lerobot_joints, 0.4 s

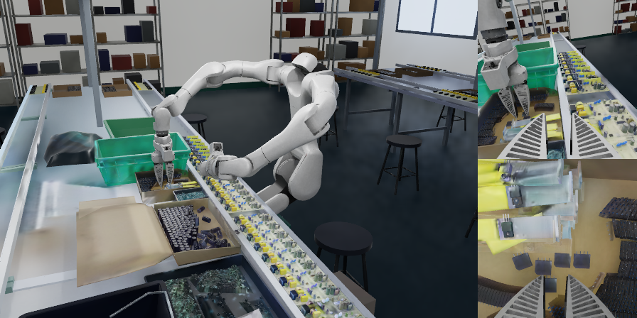R joints 12 -23 -125 -64 35 -28 60, 600 -183 21, 1 -1 -100, 100 6 1, 28. L joints -1 63 122 -89 -62 -32 -50, 466 34 164, -1 -94 -35, -99 6 -14, 33. Camera 912 1686 826, -32 -88 -34, -94 34 0
{"right_j1.pos": 11.6, "right_j2.pos": -23.2, "right_j3.pos": -124.8, "right_j4.pos": -64.5, "right_j5.pos": 34.8, "right_j6.pos": -28.2, "right_j7.pos": 60.1, "right_grip.pos": 23, "left_j1.pos": -1.0, "left_j2.pos": 63.1, "left_j3.pos": 121.6, "left_j4.pos": -88.9, "left_j5.pos": -62.0, "left_j6.pos": -31.6, "left_j7.pos": -50.3, "left_grip.pos": 28}

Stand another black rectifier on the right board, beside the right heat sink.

{"right_j1.pos": 12.6, "right_j2.pos": -22.0, "right_j3.pos": -127.2, "right_j4.pos": -64.0, "right_j5.pos": 37.8, "right_j6.pos": -27.1, "right_j7.pos": 59.2, "right_grip.pos": 23, "left_j1.pos": 3.6, "left_j2.pos": 61.7, "left_j3.pos": 117.1, "left_j4.pos": -87.2, "left_j5.pos": -62.0, "left_j6.pos": -32.1, "left_j7.pos": -51.5, "left_grip.pos": 29}
